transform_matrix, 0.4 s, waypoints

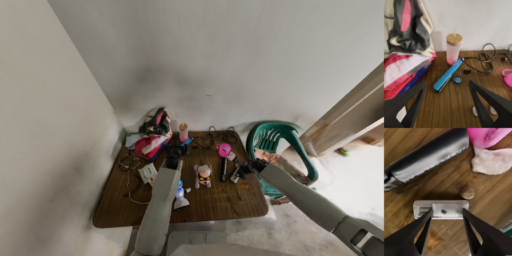R 500 -297 29, 21 24 -95, 73 -68 -1, 62. L 604 149 220, 85 1 -53, 1 -100 0, 88. Base. Camera 158 58 865, 69 -1 -73, 0 -100 1
right matrix: 0.651 0.729 0.213 0.500 0.690 -0.684 0.235 -0.297 0.317 -0.007 -0.948 0.029; gripper: 0.062
left matrix: 0.534 0.007 0.846 0.604 0.002 -1.000 0.007 0.149 0.846 -0.002 -0.534 0.220; gripper: 0.088
base: 0.000 0.000 0.000

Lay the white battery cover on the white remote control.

right matrix: 0.651 0.729 0.213 0.502 0.690 -0.684 0.235 -0.299 0.317 -0.007 -0.948 0.029; gripper: 0.056
left matrix: 0.534 0.005 0.846 0.603 0.001 -1.000 0.006 0.149 0.846 -0.002 -0.534 0.219; gripper: 0.090
